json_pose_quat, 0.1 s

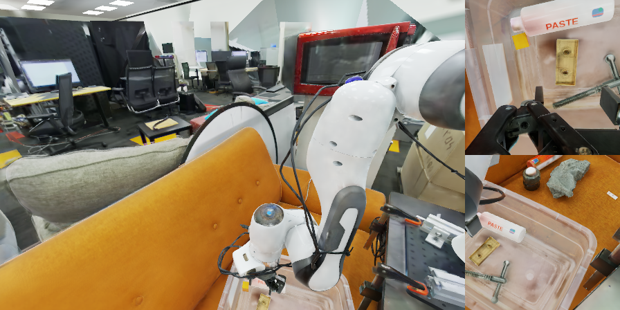R 472 290 160, 3 0 -100, -98 -20 -2, 62. Camera 329 588 846, 54 -68 -49, -79 -61 -3
{"arm": {"position": [0.472, 0.290, 0.160], "rotation": [0.007, -0.775, 0.632, -0.010], "gripper": 0.062}}

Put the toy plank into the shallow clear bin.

{"arm": {"position": [0.460, 0.286, 0.170], "rotation": [-0.006, -0.778, 0.628, -0.003]}}
